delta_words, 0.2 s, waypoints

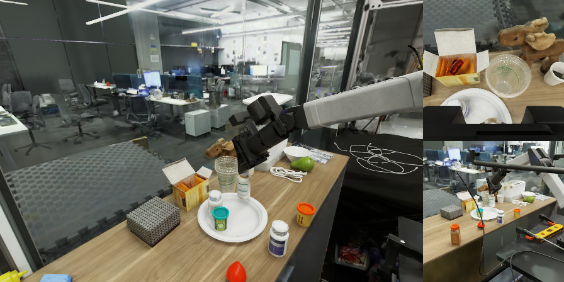R 93 323 567, -49 67 56, 76 0 66, 23. Camera 472, -1 36 93, 100 2 0

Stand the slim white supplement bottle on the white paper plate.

R left 24 up 13 near 2 ccw 2 close 23
